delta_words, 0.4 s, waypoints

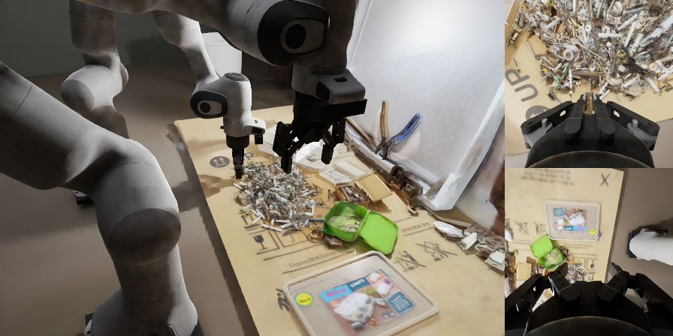R 108 345 570, -3 100 -1, -90 -3 -44, 85. L -47 612 959, 0 100 1, 4 1 -100, 11. Camera 647, 0 53 85, 100 0 0

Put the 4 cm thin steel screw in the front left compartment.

L right 5 down 17 near 1 cw 1 open 1
